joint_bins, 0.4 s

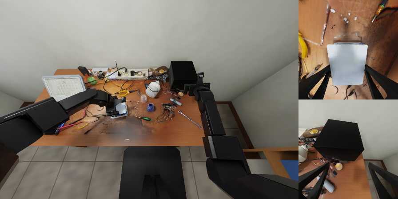R joints -6 7 -1 -87 0 1 35, 613 -268 165, 85 -9 -53, -2 -99 13, 99. L joints 35 -41 -65 70 28 -43 -40, 495 252 52, 6 -20 -98, -98 -22 -2, 81. Torso joints 0. Base. Camera 219 26 668, 50 0 -87, 0 -100 0

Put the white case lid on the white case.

128 128 128 128 128 128 128 253 128 132 126 122 121 128 135 191 128 128 128 128
